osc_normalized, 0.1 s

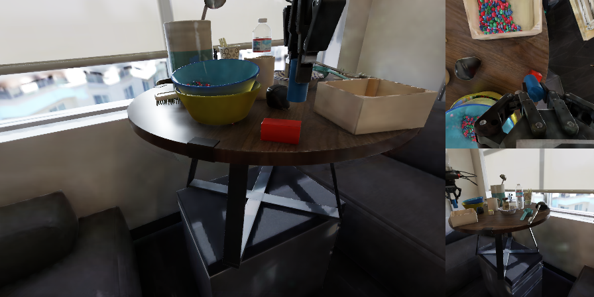R 426 206 105, 3 0 -100, -85 53 -2, 30. Camera 213 494 162, 73 -49 -47, -58 -82 -5

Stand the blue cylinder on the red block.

[0.005, 0.019, -0.012, 0.000, 0.000, 0.000, 1.00]
